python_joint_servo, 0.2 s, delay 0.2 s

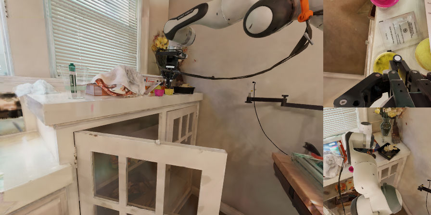R joints -8 49 -34 -53 33 96 63, 713 -295 71, 8 12 -99, 99 -13 6, 13. Camera 394 490 73, 41 -90 -18, -91 -42 5
arm.servo_j([-0.139, 0.847, -0.585, -0.916, 0.571, 1.682, 1.099])
arm.gripper.move(0.013)

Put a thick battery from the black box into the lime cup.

arm.servo_j([-0.116, 0.830, -0.589, -0.997, 0.563, 1.737, 1.072])
arm.gripper.move(0.000)
